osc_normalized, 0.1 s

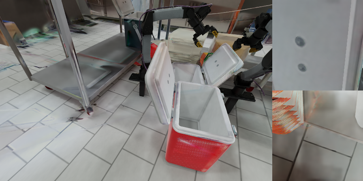R 178 -312 414, 48 9 -87, 16 -99 -1, 93. L 114 -70 472, 3 -73 -68, 4 -68 73, 84. Camera -887 128 776, 75 22 -62, 28 -96 1

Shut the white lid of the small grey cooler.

[0.004, 0.072, 0.032, -0.004, 0.001, 0.054, -1.00, 0.000, 0.000, 0.000, 0.000, 0.000, 0.000, -0.80]
